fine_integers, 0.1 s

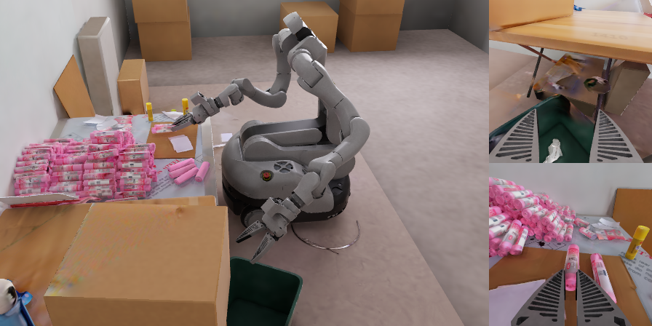R 569 0 49, 89 5 -46, 6 -100 1, 20. L 303 763 -39, 75 28 -59, 35 -94 -1, 103. Base. Camera 430 1846 1084, -9 -82 -56, -99 11 0
56885,43,4889,-26645,-877,-16174,1972,30348,76254,-3880,-26236,-4641,-13223,10281,0,0,0

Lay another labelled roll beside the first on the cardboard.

56786,-615,5012,-26680,-640,-16333,1373,30348,76254,-3881,-26238,-4611,-13219,10464,-20,6,5
